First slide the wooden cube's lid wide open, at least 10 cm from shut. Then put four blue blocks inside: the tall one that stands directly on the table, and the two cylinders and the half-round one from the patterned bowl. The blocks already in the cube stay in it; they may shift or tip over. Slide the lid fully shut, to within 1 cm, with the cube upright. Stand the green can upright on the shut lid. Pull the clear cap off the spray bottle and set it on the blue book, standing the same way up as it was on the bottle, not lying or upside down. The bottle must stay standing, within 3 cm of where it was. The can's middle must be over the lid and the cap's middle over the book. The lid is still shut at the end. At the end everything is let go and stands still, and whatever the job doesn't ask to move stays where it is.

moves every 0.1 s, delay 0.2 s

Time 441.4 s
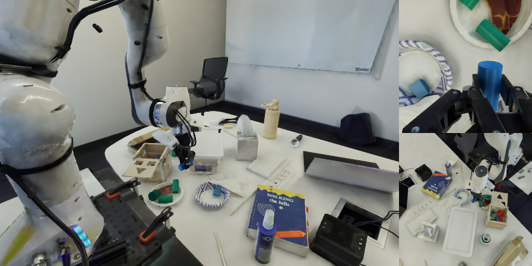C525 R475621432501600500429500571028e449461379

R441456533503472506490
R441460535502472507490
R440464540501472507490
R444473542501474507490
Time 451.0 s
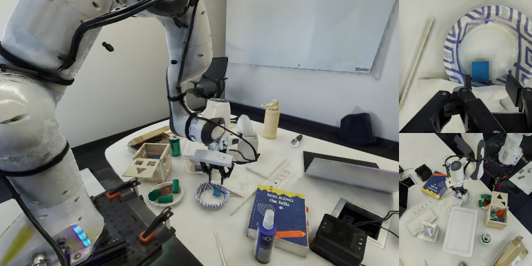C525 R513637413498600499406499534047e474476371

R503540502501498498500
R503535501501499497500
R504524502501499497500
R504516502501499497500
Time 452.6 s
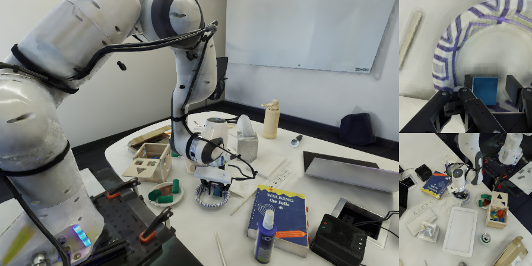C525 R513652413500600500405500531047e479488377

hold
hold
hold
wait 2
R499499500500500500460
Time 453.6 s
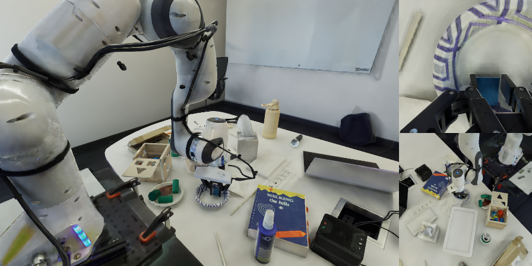C525 R513652413500600500405500531029e479488377

R488471493500500500471
R473455500499499499471
R460443509499497497490
R445435520499496495490
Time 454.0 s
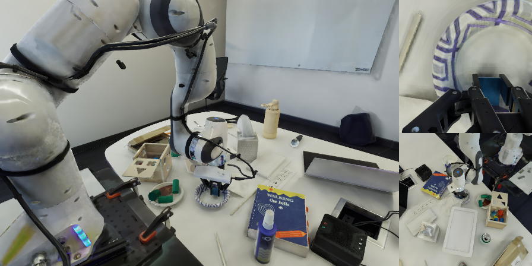C525 R512649413501600500405500532029e475484377

R435432527498495493490
R431432530498495492490
R431434532499495492490
R433437532499495493490
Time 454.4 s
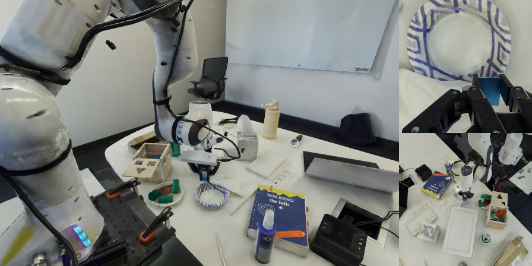C525 R497633424506600500404506527029e461471380

R436440530498496493490
R438444531498496493490
R439447533498496492490
R439453537498496492490
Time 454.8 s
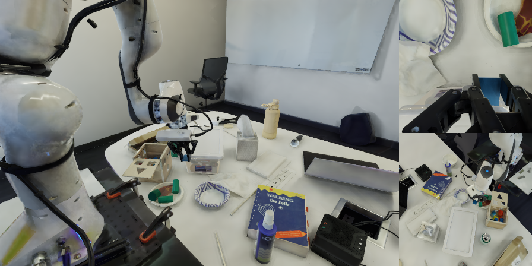C525 R476617438514599501403513522029e440460381

R439458541498496492490
R444469544498496492490
R449479547498496492490
R463493538498497493490
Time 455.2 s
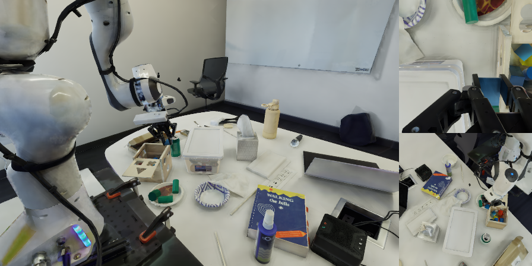C525 R456605452520598502404520518029e426454378

R474503529498498495490
R490509516498499496490
R500510508498500497490
R505507504498500498490
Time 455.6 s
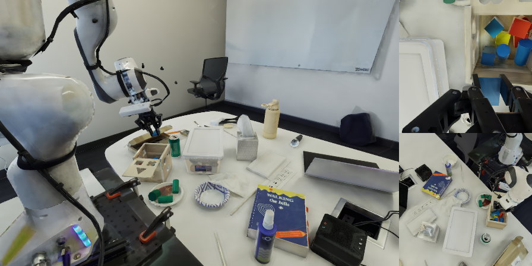C525 R444602462524597503404524515029e420455380

R505504503
R505502502
R505501502
R504502501
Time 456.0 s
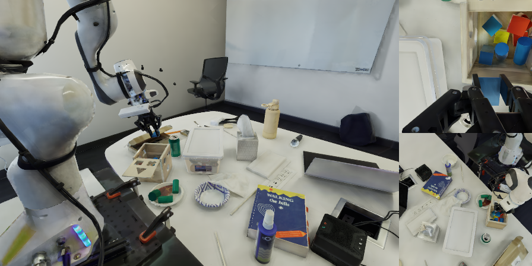C525 R444603462525597503404524515029e420456382

R503501501
R502501500
hold
hold
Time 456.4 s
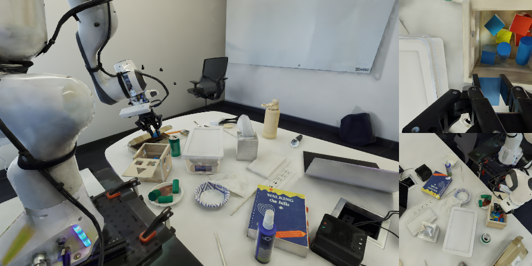C525 R445604463526596502404526515029e420456382

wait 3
R500513502
R500526505
R500541505
R500552506
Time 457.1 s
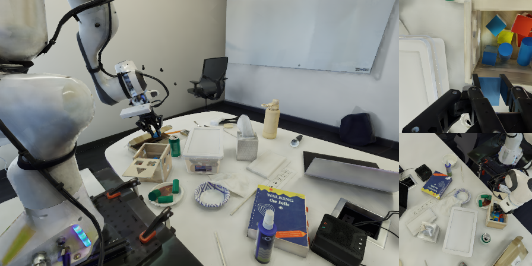C525 R445605462527596501405526515029e420458384

R500555505
R501554505
R501546505
R501538505
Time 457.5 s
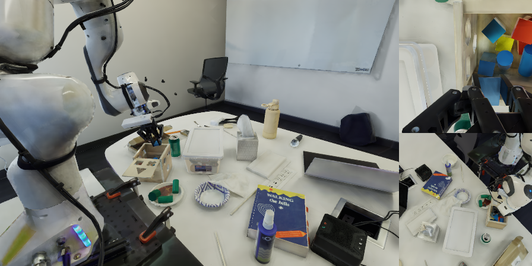C525 R445620462526597500405526515029e420465392

R501530504
R500526503
R500516504
R500509504
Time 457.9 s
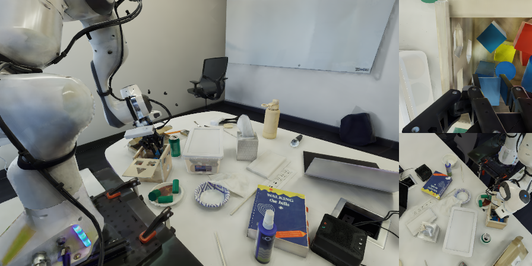C525 R445630461526597500404525515029e419472399

R500503505
R500499505
R500498505
R500499504
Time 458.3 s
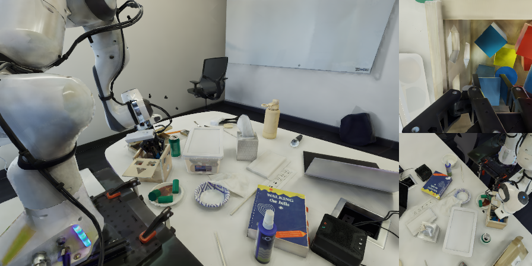C525 R445633461526597500404525515029e419475401

R499499502
hold
hold
hold
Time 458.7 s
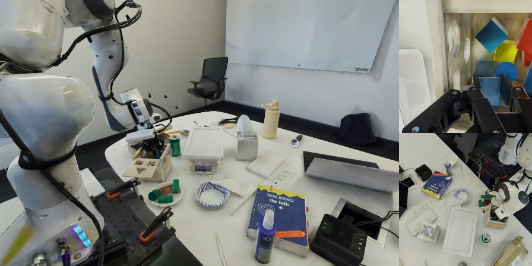C525 R445632463526596502405526515029e418475401

R501500498
R501500498
hold
hold
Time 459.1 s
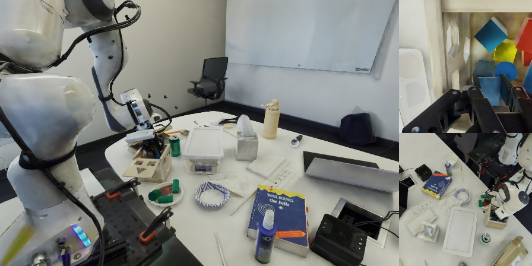C525 R445633463526596502405526515029e417475401

R499500498
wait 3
R500499500500500500514
R500499500500500500508
R499499498500500500508
R499498496
